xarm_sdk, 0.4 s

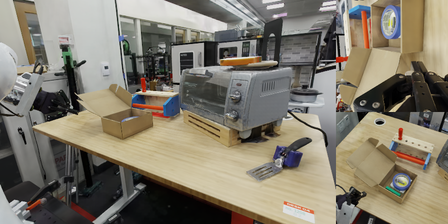R 373 245 120, 77 -32 -56, -56 9 -82, 0. Camera -27 -453 320, 80 52 -30, 52 -85 -6
arm.set_servo_cartesian([373.2, 244.5, 120.4, -124.0, -6.0, -108.2])
arm.set_gripper_position(2)

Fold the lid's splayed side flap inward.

arm.set_servo_cartesian([402.0, 295.8, 110.1, -120.0, -5.4, -108.5])
arm.set_gripper_position(0)
